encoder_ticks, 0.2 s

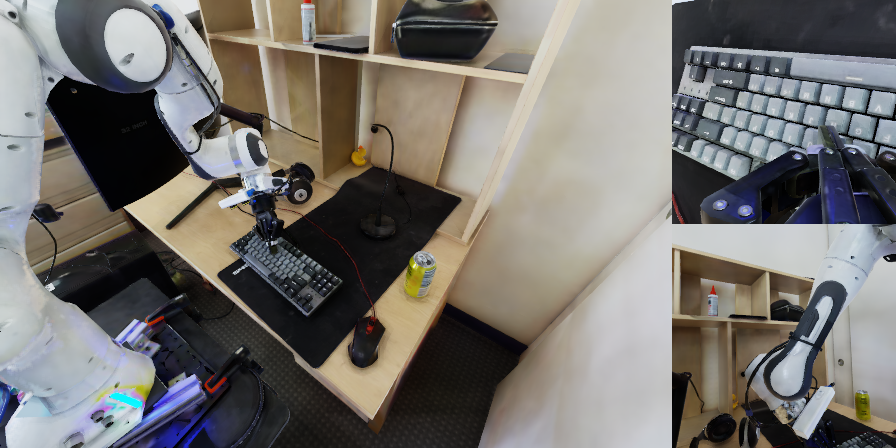R joints -4 32 18 -119 -37 111 40, 442 11 46, -38 -52 -77, -10 84 -53, 0. Camera 94 -467 628, 61 44 -65, 58 -81 -1
2004,2415,2255,697,1628,3309,2498,0

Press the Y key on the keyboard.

2002,2403,2257,696,1637,3297,2494,0
